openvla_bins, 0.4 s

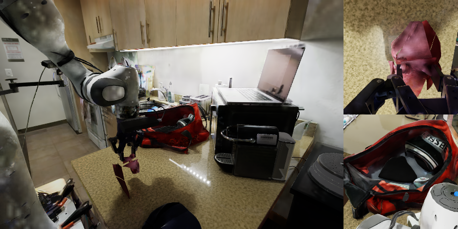R -176 166 668, -6 95 29, -75 15 -64, 46. Camera 530, -2 -94 -33

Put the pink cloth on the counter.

129 169 143 128 128 128 19
